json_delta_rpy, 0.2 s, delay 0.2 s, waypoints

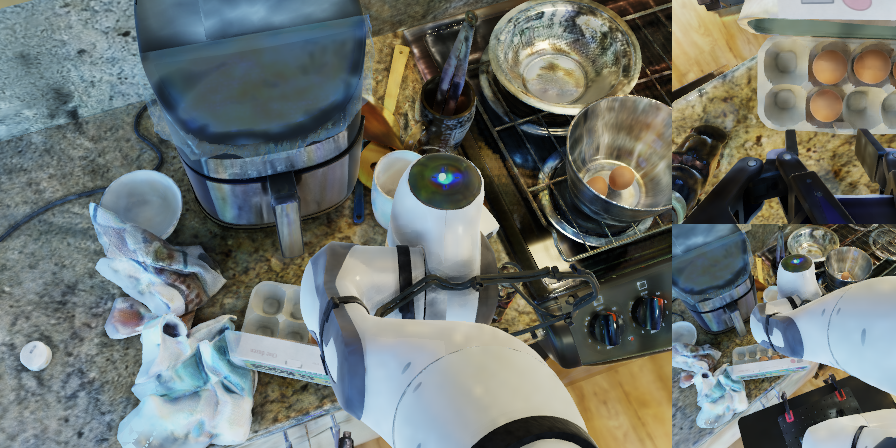R 366 8 138, -1 1 -100, 20 98 1, 46. Camera 57 113 1070, 42 -1 -91, -3 -100 0

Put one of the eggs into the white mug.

{"arm": {"position": {"x": -1.5, "y": 18.0, "z": -2.0}, "rotation": {"roll": -0.4, "pitch": -0.3, "yaw": -0.5}}}
